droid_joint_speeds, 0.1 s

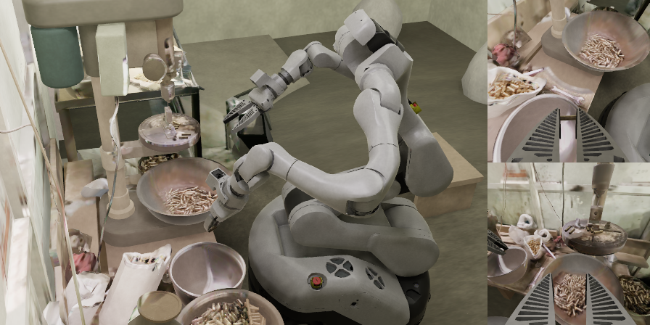R joints -99 -22 39 -166 39 -58 18, 387 -206 380, 79 37 -50, 42 -91 0, 59. L joints 23 71 32 -125 -55 65 -21, 484 179 250, 31 -39 -87, -79 -61 -1, 29. Camera 532 1568 1433, -9 -82 -56, -99 11 0

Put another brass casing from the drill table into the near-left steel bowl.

[0.00, 0.00, 0.00, 0.00, 0.00, 0.00, 0.00, 0.50, -0.43, -0.26, 0.84, 0.59, 0.84, -0.07, -0.55, 0.79]
